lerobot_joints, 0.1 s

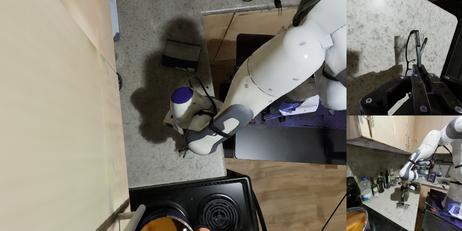R joints 7 17 16 -140 45 148 -42, 394 252 59, -19 42 -89, -35 81 46, 8. Camera 474 272 1036, 1 -15 -99, -100 -5 0
{"j1.pos": 7.3, "j2.pos": 17.3, "j3.pos": 16.5, "j4.pos": -140.2, "j5.pos": 45.4, "j6.pos": 148.0, "j7.pos": -42.4, "grip.pos": 9}

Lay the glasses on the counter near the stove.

{"j1.pos": 8.1, "j2.pos": 22.1, "j3.pos": 17.9, "j4.pos": -137.2, "j5.pos": 48.2, "j6.pos": 151.0, "j7.pos": -42.7, "grip.pos": 0}
